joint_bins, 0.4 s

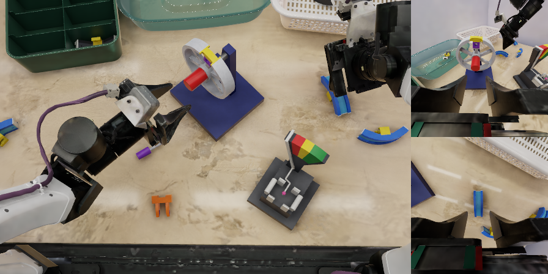R joints 3 97 68 -29 -8 -14, 392 -272 84, 50 15 -85, 31 -95 1, 60. L joints -31 83 21 62 16 4, 315 62 159, 68 -73 -1, -73 -68 -6, 48. Camera -2 -2 848, 33 1 -94, 1 -100 -1

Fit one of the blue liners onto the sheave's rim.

128 132 122 147 128 129 178 127 128 128 128 128 128 144
